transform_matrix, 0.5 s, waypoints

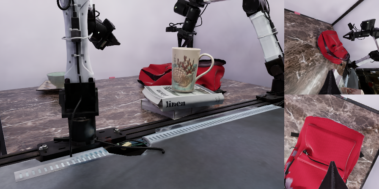R 446 -255 180, 33 14 -93, 38 -93 -1, 0. L 368 129 219, 31 -86 -41, -43 -51 75, 0. Camera -552 563 269, 83 -49 -25, -51 -86 -1
right matrix: 0.866 0.376 0.330 0.446 0.348 -0.926 0.144 -0.255 0.360 -0.010 -0.933 0.180; gripper: 0.000
left matrix: 0.848 -0.430 0.308 0.368 0.054 -0.508 -0.860 0.129 0.527 0.746 -0.408 0.219; gripper: 0.000

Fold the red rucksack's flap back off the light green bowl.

right matrix: 0.934 0.083 0.348 0.473 0.079 -0.997 0.028 -0.330 0.349 0.002 -0.937 0.186
left matrix: 0.848 -0.431 0.308 0.368 0.054 -0.508 -0.860 0.129 0.527 0.746 -0.408 0.220
